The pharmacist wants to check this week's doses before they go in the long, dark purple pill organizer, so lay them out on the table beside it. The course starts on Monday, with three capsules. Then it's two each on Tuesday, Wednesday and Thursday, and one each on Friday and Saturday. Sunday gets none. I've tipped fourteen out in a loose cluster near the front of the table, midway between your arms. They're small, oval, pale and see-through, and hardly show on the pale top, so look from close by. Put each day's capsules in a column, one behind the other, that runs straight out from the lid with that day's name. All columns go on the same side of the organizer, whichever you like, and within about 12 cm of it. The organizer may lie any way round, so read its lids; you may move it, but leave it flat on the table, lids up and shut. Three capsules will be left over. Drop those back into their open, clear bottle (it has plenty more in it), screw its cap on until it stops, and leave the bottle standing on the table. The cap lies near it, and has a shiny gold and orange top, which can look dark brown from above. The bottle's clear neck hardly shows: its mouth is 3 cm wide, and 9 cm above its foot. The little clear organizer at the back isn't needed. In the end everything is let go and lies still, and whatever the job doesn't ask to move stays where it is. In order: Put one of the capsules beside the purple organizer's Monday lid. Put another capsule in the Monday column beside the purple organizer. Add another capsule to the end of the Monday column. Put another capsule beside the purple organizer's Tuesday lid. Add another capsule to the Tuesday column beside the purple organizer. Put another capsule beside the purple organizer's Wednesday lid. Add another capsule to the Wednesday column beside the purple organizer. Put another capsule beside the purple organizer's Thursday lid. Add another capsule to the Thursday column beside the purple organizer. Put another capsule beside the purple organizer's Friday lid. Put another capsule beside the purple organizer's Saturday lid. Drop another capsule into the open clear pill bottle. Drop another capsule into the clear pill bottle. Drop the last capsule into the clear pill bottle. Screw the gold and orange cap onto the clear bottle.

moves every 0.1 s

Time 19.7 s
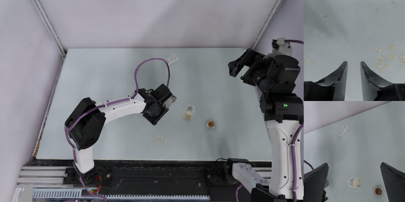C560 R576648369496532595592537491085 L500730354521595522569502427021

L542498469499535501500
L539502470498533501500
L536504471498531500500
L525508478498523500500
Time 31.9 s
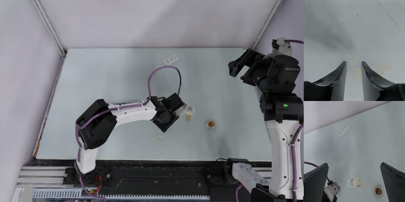C560 R576648369496532595592537491085 L510736349523595522568500427023

L492519495498500503500
L492516496498500502500
L492513496
L492512496
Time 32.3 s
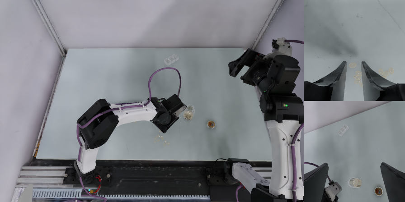C560 R576648369496532595592537491085 L510737349523595522568501427023

L492511495498500502500
L492511494498500502500
L493509494498500502500
L496505497
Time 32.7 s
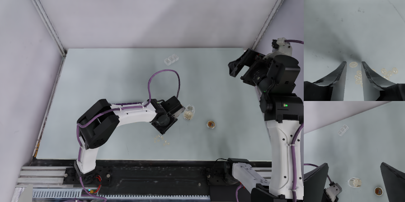C560 R576648369496532595592537491085 L508740347521596521568501426023

hold
hold
hold
hold
hold
